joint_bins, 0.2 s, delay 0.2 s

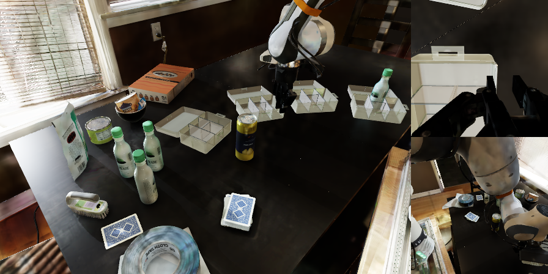R joints -36 35 2 -121 -3 156 -81, 473 -313 58, 0 0 -100, -77 64 0, 28. Camera 195 495 546, 49 -63 -60, -80 -60 -3

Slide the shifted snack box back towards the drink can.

128 128 128 128 128 128 128 81
